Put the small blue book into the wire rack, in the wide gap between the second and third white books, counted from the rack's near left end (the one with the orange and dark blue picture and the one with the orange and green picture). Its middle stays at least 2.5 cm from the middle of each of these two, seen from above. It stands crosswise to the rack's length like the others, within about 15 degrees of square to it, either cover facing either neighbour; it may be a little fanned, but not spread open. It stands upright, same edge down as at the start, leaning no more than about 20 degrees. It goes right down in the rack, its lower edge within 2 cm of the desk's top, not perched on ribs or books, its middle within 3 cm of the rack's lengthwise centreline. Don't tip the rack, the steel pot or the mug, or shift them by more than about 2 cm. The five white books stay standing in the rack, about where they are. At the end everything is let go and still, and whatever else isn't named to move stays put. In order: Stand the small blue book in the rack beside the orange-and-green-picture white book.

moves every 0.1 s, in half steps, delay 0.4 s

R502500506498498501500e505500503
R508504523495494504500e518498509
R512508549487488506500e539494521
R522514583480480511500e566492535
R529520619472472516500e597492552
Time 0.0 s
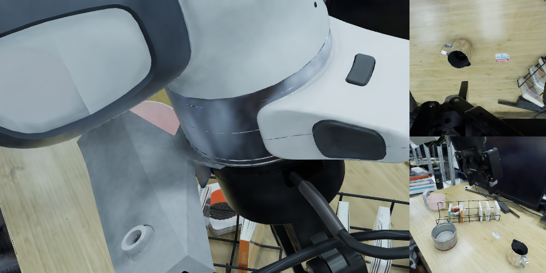C542 R522596315528596500468509594084e389509291

R535530655465466520500e626498567
R534542689461462523500e651506585
R523556720460458526500e666520598
R507570747462456525500e677536612
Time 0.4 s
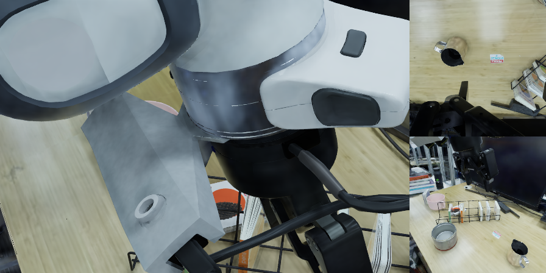C542 R522597323527596498461513591084e393508293

R486582766465454527500e678556622
R493560692475470521500e636550592
R474564699477470520500e634566597
R452566708480466522500e630584604
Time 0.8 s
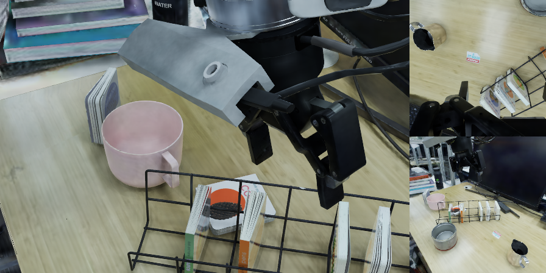C542 R521604351519597485440523577084e408509302

R416572739481462525500e630606619
R433556685488474521500e601590595
R418558684491478522500e597608600
R409558674494480525500e591624600
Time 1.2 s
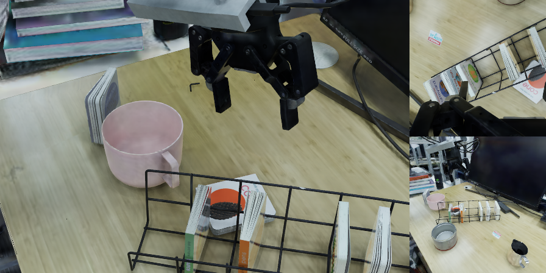C542 R514615384513596476422525558084e426515317

R388558681496482531500e587644608
R378560676498488537500e576662614
R383562653496494539500e563672612
R402562623497502541500e549674602
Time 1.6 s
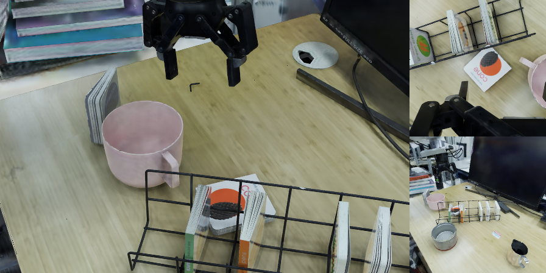C542 R498625413508596472411519541084e439527330

R422562594495508542500e534668590
R438560567494514540500e522658577
R452556546493516536500e509642564
R462548532492518532500e499620553
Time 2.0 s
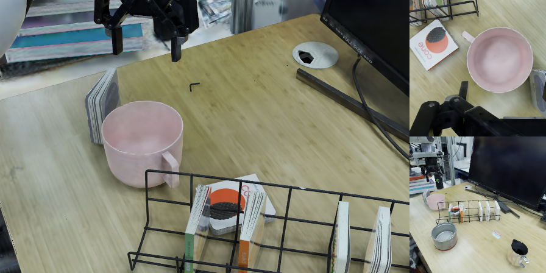C542 R477632437496595470405506530084e448544343

R473538522492516526500e492596545
R484524514494514519500e488570534
R491510511495510510500e487546525
R496498508497508505500
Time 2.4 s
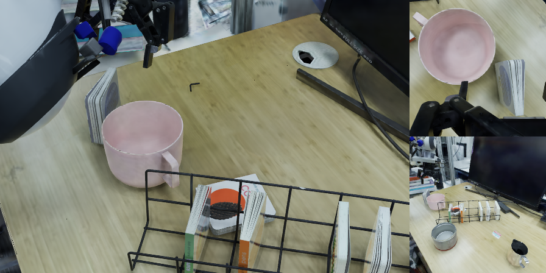C542 R465642447477592468406488532084e452564353

R497492505496506501500
R499488503
R501490502
R499494504
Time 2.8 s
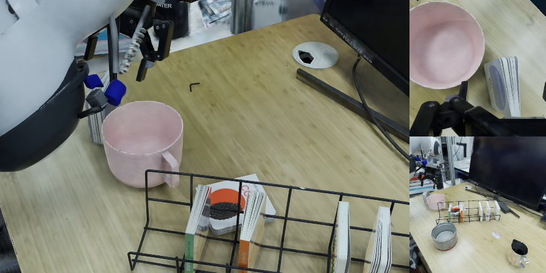C542 R463646448469589467409482536084e452572356

R499498504
hold
hold
hold
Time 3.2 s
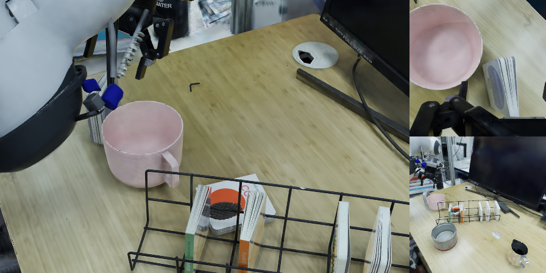C542 R463645448468589467409482538084e451573357

hold
hold
hold
hold
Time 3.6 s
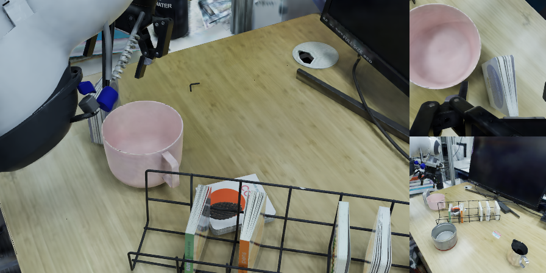C542 R463645449468589467410482539084e450574359

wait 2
R494510506499498496500
R488522515498500494500
R483540518497500491490
R482556521496502489490
R489564518496504489482
R496566518499504490490
R501558516501504491487
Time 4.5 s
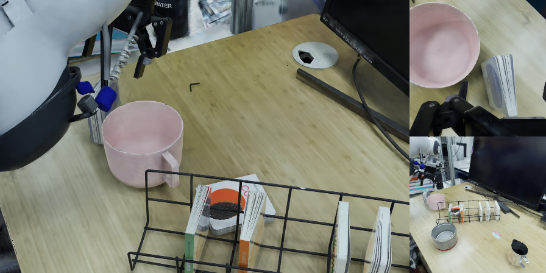C542 R462646449469589466409483538083e450575359

R505548515503504495495
R507536515505502496500
R509528514
R509520514505502496460
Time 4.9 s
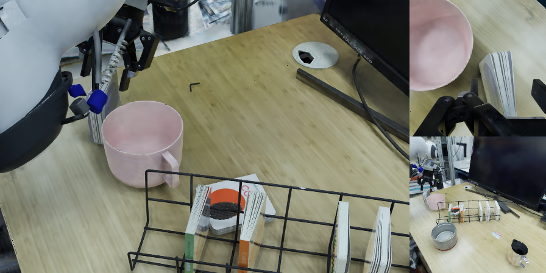C542 R459654450473589463409488539063e447578362

R508516512503502497460
R508512510503502497460
R506512511503502497460
R506512511503500497465
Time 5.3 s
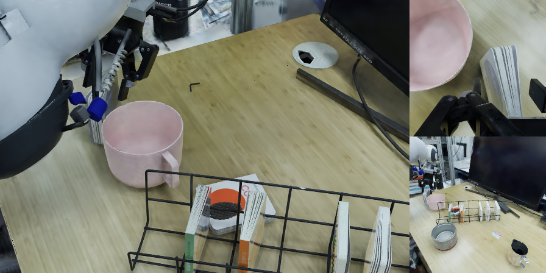C542 R459658451473589463409489540055e447580362

R506512511503500497475
R505512509503500497485
R503512509504500499487
R503512508504500499487
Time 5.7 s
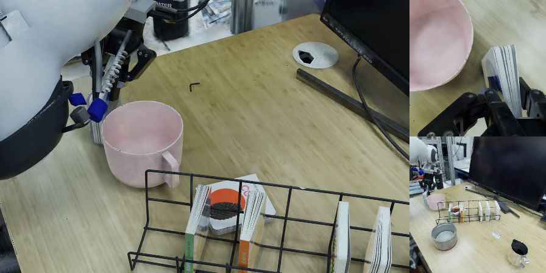C542 R459658451473589463409489540021e447580362

R503512508504500499487
R503512508
R503512508
R503512508
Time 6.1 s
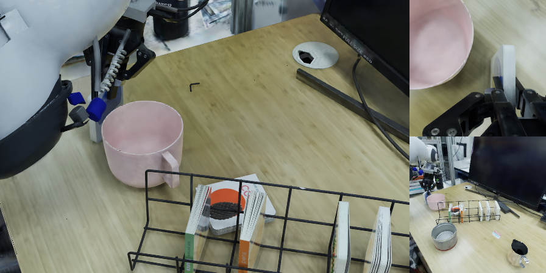C542 R459658451474589463409490540013e447580362

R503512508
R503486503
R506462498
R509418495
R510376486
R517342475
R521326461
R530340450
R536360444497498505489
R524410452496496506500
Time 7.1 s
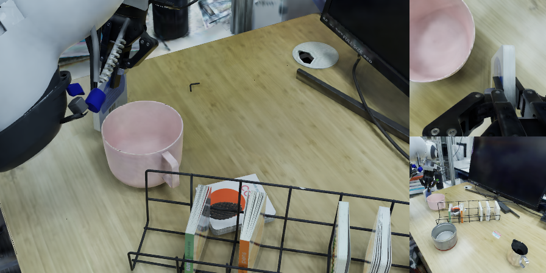C542 R461651452475591466409490540013e447576362

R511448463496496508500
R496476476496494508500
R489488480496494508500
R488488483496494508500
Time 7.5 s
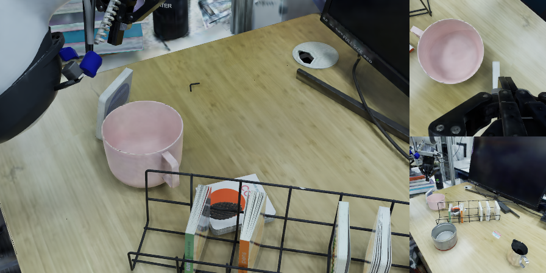C542 R467629448476591466409492542000e447567359

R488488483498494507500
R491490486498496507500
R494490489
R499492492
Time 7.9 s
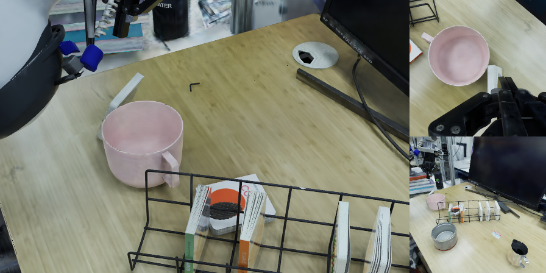C542 R468626446476591466410492542000e447566358

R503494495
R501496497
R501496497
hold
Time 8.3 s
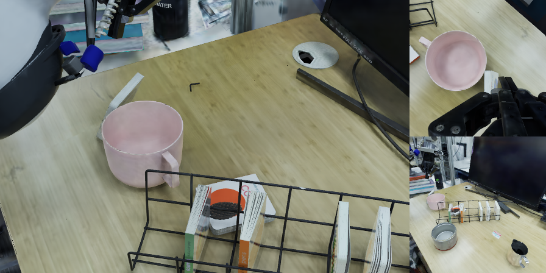C542 R467625445474590464409490540000e448565358

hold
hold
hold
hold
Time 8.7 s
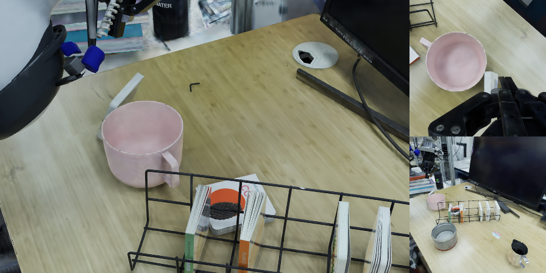C542 R467625444473590465409489540000e448565358

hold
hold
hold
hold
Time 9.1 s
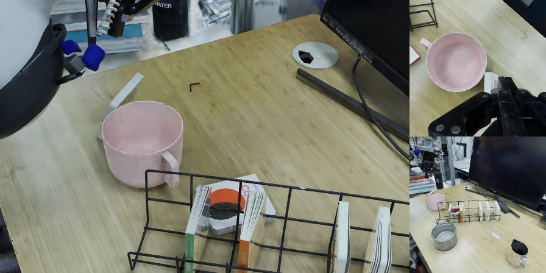C542 R467625444474590464409489540000e448565357

R505520509509502503514
R509540514517502507513
R513564521527506512523
R518578521531506517514
R511564515526506515512
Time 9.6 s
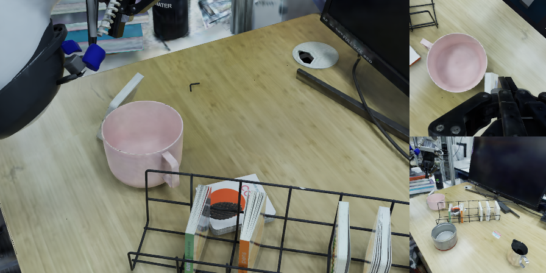C542 R467625444474590464409489540002e449565356

R504562518524506515517
R498556526524504515513
R496552531523504513510
R495548529523502513500
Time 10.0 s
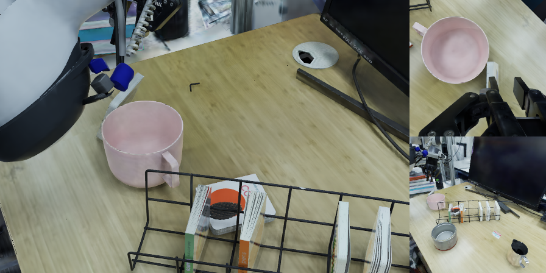C542 R470632446469592475410481540025e456564350

R496542527518502511500
R498534526516502509500
R500528525513502508500
R498524526513500506500
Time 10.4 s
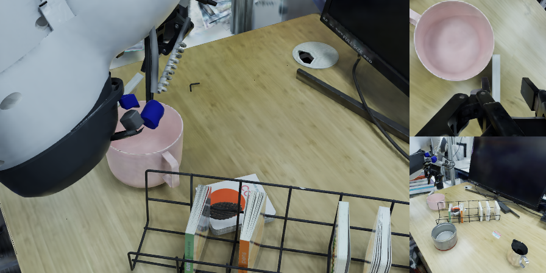C542 R472640447464592484413473541040e462566344

R500522525513500506500
R500524525513500506500
R501520523510500505500
R501516521510500505500
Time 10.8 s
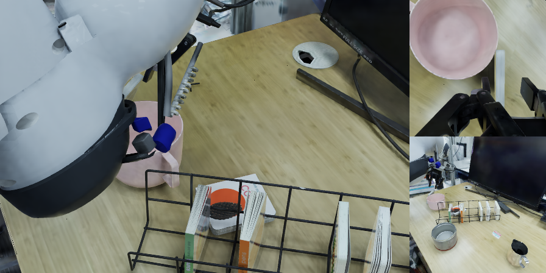C542 R472644448461591488414468540040e465568341

R501512521508500504500
R501508521508500504500
R501508521508500504500
R501508521508500504500
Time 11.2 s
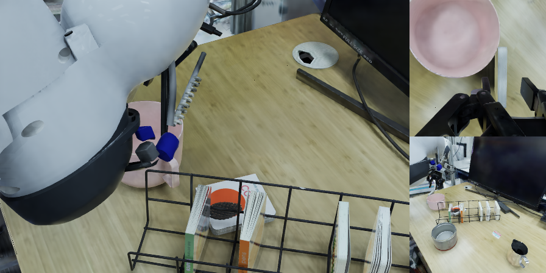C542 R472647448460591490415467540040e466569341

R500508519507500502500
R503506514
R505502509
R506500504
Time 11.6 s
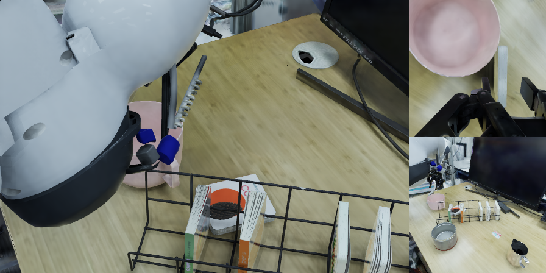C542 R472647449459591491415466539040e466570341

R507500502
R504500501
hold
hold
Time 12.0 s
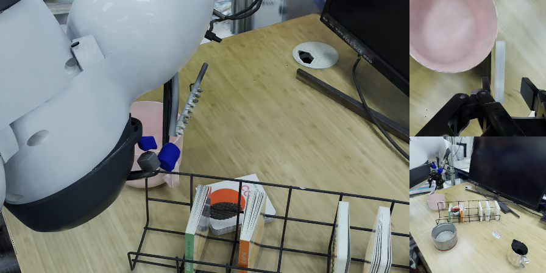C542 R472648451458590494415463539040e466571341

hold
hold
hold
R492514503
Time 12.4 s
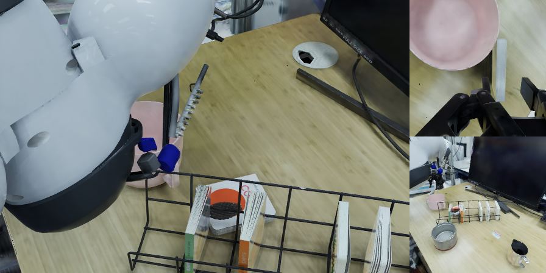C542 R472648451458591494415464538040e466571341

R487528504
R483542506
R481548506
R483546506
R488532502
R491526499
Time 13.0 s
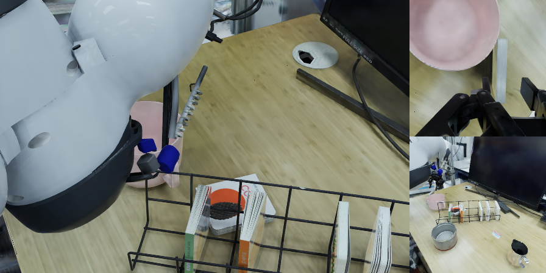C542 R472649451458591494415464538040e466572341

R493522498
R493522498
R492524496
R492524496
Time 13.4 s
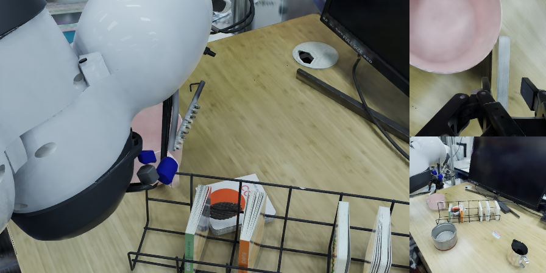C542 R469655453457590494415462537040e466575342

R492524496
R492520496
R495516497497504497500
R497512497497504497500
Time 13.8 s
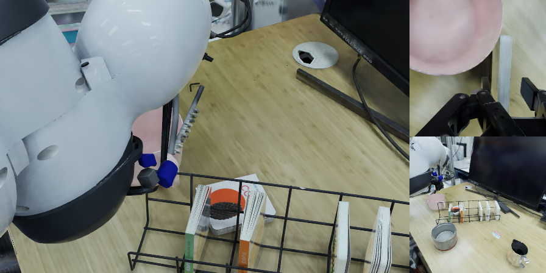C542 R468657453457590494415462537040e466576342

R499508496497504497500
R501506496497504497500
R501506497497504497500
R501504497497504497500
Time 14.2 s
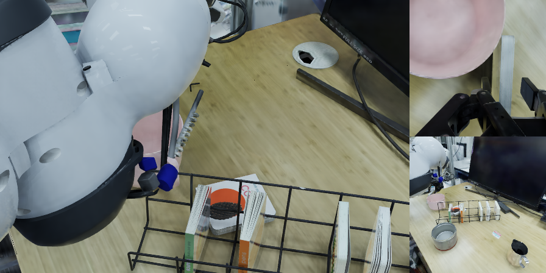C542 R467659453457590494415462536040e466577342

hold
R499498496
R501496496
R501494496
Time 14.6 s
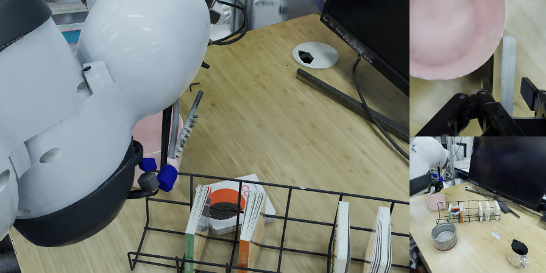C542 R467661453457590494415463538040e466577343

R503494495
R501494496
R499496496
hold
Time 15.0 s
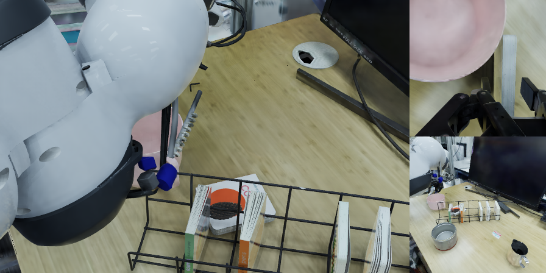C542 R467661453458590494415463539040e466577343

hold
hold
R500500500501500502461
R500500500501500502461
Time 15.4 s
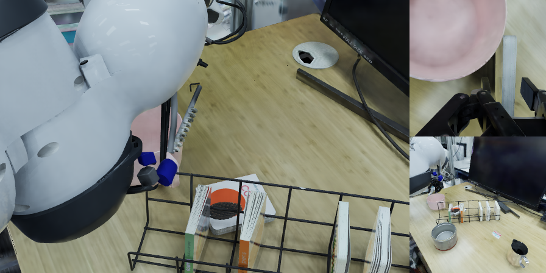C542 R467660453459591493415465539040e466576343

R500500500503500501465
R500500500503500501474
R500500500500500500484
R500500500500500500487
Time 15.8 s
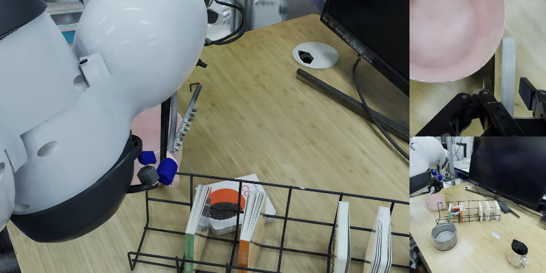C542 R467660453459591493415464539031e466576343

R498500501500500500487
R498500501500500500487
hold
hold
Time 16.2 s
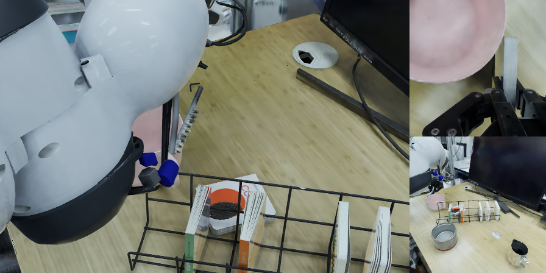C542 R467660453458591494415464539014e466576342

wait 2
R496474499
R492450496
R492406496
R495368491
R506346481
R516338472
R530354463
R539372459
R534416470
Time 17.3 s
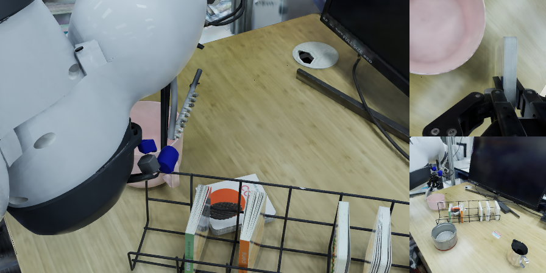C542 R466646454458591496415463538013e466570340

R521454482
R509480491
R503492497497498505490
R501494497498498507490
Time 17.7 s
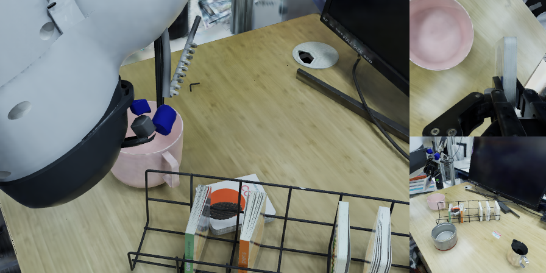C542 R469628450460591495415465539013e465562338

R502494499500498506490
R503494501
R503496503
R500498506
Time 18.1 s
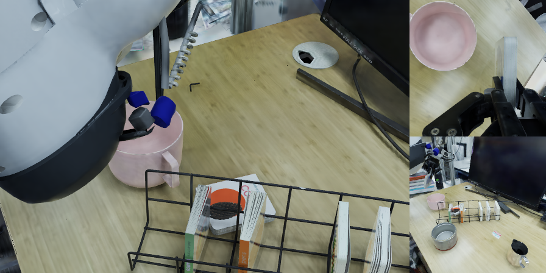C542 R471625448460592494415466540013e465560337

R498500507
R497500505
R497500503
hold
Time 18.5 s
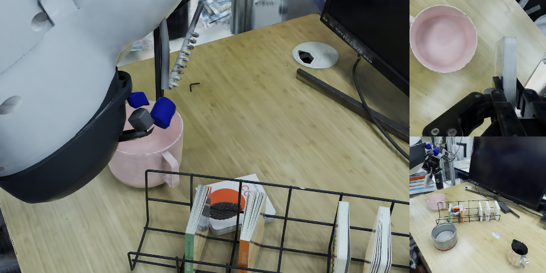C542 R472624447459591494415465539013e465560337

hold
hold
hold
hold
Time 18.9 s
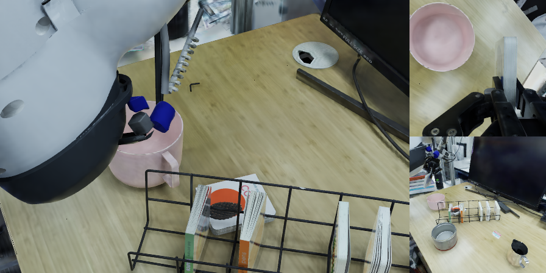C542 R471624448458590494416463539013e465561337

R503500497
R535502478496506493490e504488486
R617506421490520482490e515462444
R720514333481542468490e522426389
R699512345483538468490e518428397
R742512265475554462490e509400358
R655510326482538470490e497416396
R675518260472552467490e478398379
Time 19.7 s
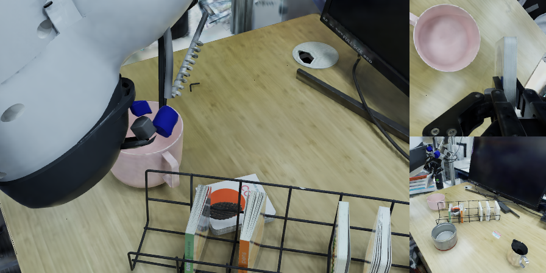C542 R478625444459591494417465543013e466560335

R610516324478538473490e473418414
R620516280474546473490e463410407
R592512303478542478490e459420421
R557510354482532483490e463434445
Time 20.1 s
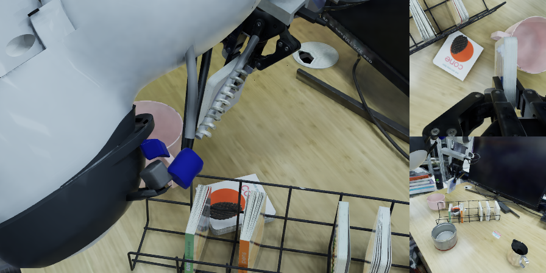C542 R513626416470595494425480563013e469552319

R520508415487520487490
R495508466492510490490
R488510489495508491490
R489510491496506493490
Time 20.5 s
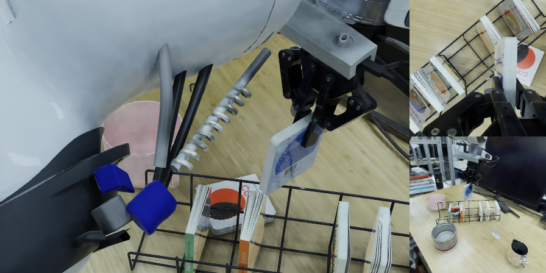C542 R532627387477597489437494578013e468545307

R494508489496508495490
R496506487496506495490
R497504491
R498502494
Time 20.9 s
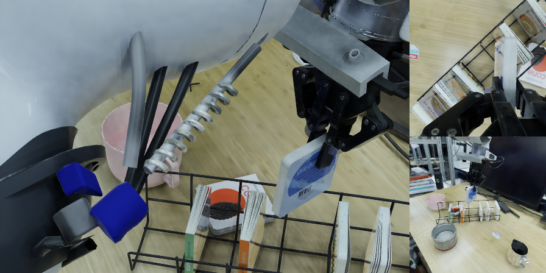C542 R534627382479597488440497580013e466541304

hold
hold
hold
hold
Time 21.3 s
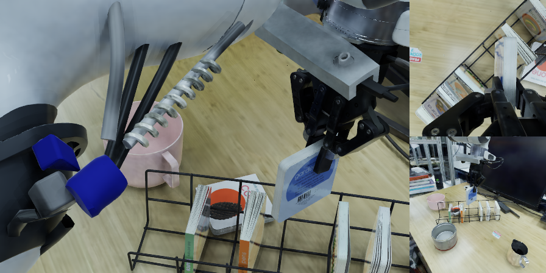C542 R533628380481597487443500582013e464539303

hold
hold
hold
hold
R499502504
R499502504
R499502504
R499502504
R499502504
R499502504
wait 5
R504498499
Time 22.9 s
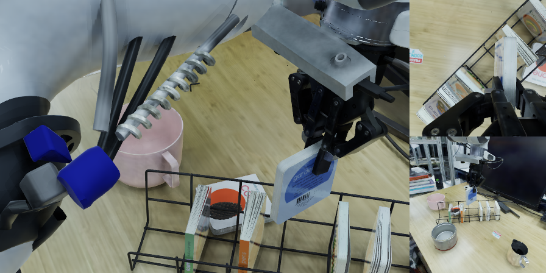C542 R533628380482597486443501582013e464539303

R504498499
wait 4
R504520501
R507542502
R509568503496498501490
R513586500494498500490
R515598499491500499490
R515600501491500499490
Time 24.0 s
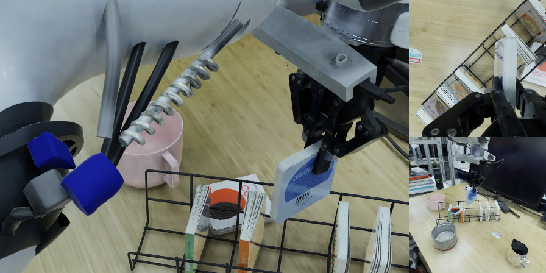C542 R533629380481597487443500582013e465539303

R518592503491500497490
R518578504492502496490
R518556504492502494490
R517540501494486494490
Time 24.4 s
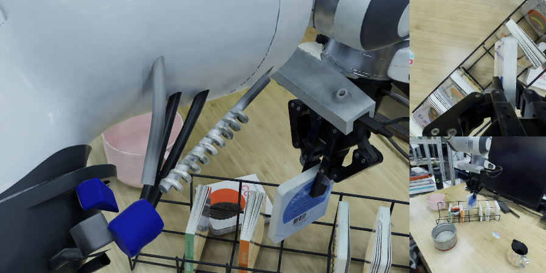C542 R533640380479597486442499581013e468544304

R518530498494470494490
R516524497496456493490
R513520496496448495490
R509516495496444495490
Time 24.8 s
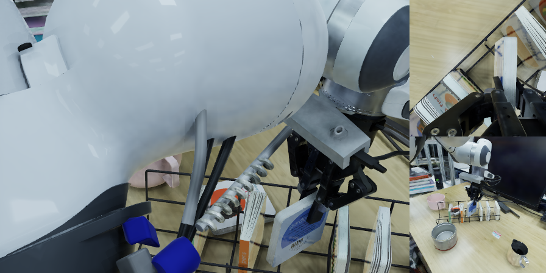C542 R534652381478596485441500581013e471550306

R504516494496442495490
R501514496496440495490
R496514495497440497490
R492514496497440497490
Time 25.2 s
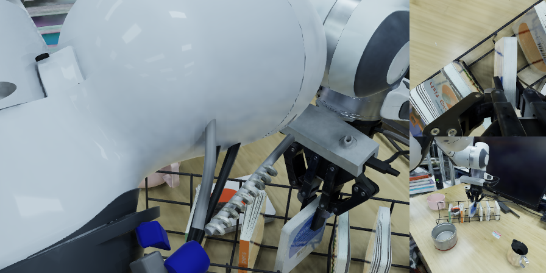C542 R535655381482596480427501568013e472552307

R491514497499440496490
R487516498499448496490
R484516497499456496490
R485510494499468496490
